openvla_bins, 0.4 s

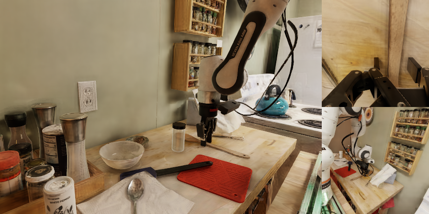R 189 145 810, 0 98 21, -63 16 -76, 48. Camera 336, 3 -97 -23

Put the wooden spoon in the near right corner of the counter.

128 128 128 128 128 128 138
